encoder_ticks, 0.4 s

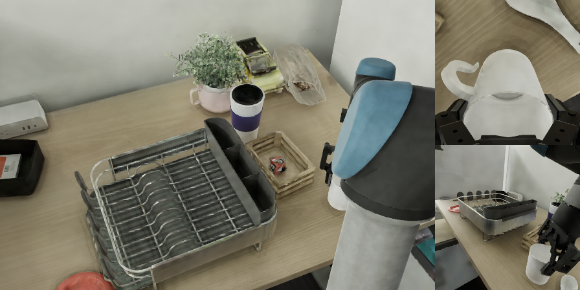R joints -219 -68 105 -109 -89 1, 470 -204 90, -23 19 -95, -65 -76 0, 68. Camera -48 353 972, 63 -28 -73, -40 -92 0
-442,1272,3238,810,1030,2064,68

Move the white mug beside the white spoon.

-443,1278,3236,809,1028,2060,28
